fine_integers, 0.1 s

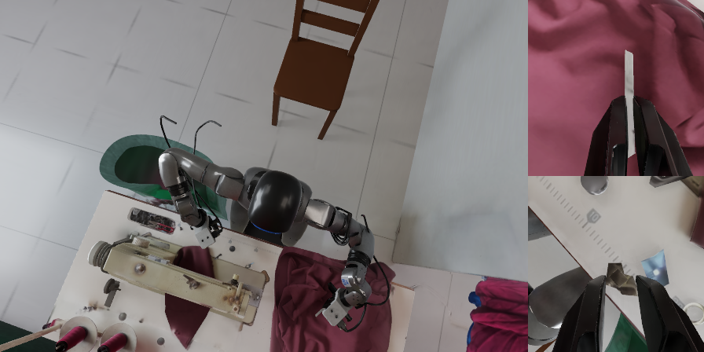R 137 -172 30, 18 46 -87, 71 -67 -21, 21. L 258 261 91, 50 -33 -80, -55 -84 0, 5. Camera 146 16 1201, -22 -7 -97, -30 95 0
13716,-17204,2970,-25261,-10100,-4902,2111,25844,26147,9099,27019,-8088,9008,474

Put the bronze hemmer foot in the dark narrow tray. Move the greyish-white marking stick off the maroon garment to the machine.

15307,-24255,3936,-25707,-8397,-5875,0,23422,19328,9270,24971,-11420,8345,0
